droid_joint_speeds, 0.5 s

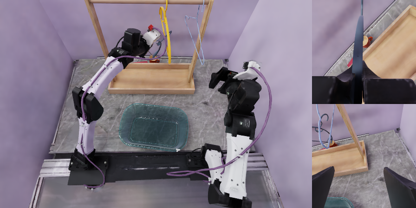R joints -13 40 64 -31 -6 13, 253 -331 394, 99 -10 -11, -13 -97 -22, 87. L joints -31 123 128 -28 2 26, 532 -7 307, 77 -51 -38, -63 -67 -39, 6. Camera -195 -33 940, 51 -2 -86, -3 -100 1

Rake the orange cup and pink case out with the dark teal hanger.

[0.00, 0.00, 0.00, 0.00, 0.00, 0.00, 0.00, -0.02, 0.03, 0.02, -0.02, -0.13, -0.11, 1.00]
